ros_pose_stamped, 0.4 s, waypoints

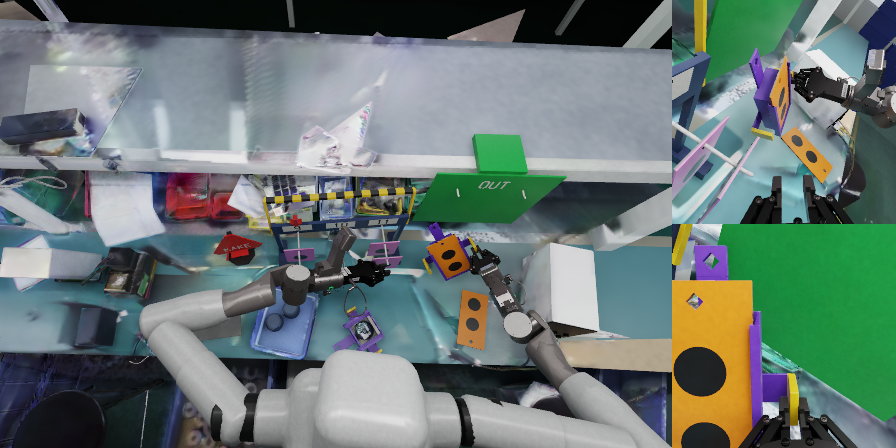R 441 -386 198, 93 22 -29, 33 -84 43, 8. L 349 -89 271, 25 -91 -35, -76 -40 51, 20. Camera 77 54 1222, 39 -1 -92, 2 -100 2
right_pose: {position: {x: 0.4415, y: -0.3856, z: 0.1984}, orientation: {x: 0.753, y: 0.276, z: 0.593, w: 0.068}}
right_gripper: {position: 0.0080}
left_pose: {position: {x: 0.3487, y: -0.0889, z: 0.2714}, orientation: {x: 0.767, y: -0.292, z: 0.337, w: 0.462}}
left_gripper: {position: 0.0195}

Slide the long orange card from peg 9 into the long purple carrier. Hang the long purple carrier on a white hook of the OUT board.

right_pose: {position: {x: 0.4496, y: -0.3586, z: 0.2429}, orientation: {x: 0.656, y: 0.132, z: 0.741, w: 0.052}}
right_gripper: {position: 0.0000}
left_pose: {position: {x: 0.3807, y: 0.0526, z: 0.2882}, orientation: {x: 0.754, y: -0.444, z: 0.318, w: 0.365}}
left_gripper: {position: 0.0204}
